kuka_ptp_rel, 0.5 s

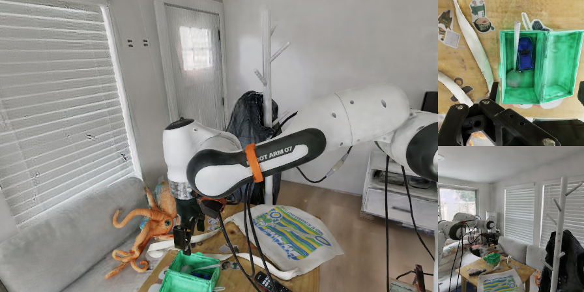R joints 6 16 15 -91 -5 107 11, 610 210 160, 2 -1 -100, -20 98 -2, 88. Camera 260 597 635, 50 -79 -36, -85 -52 -7

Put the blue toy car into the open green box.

PTP_REL {A1 0.06, A2 -0.14, A3 -0.17, A4 -0.30, A5 0.20, A6 0.39, A7 -0.13}
GRIP(87.3)
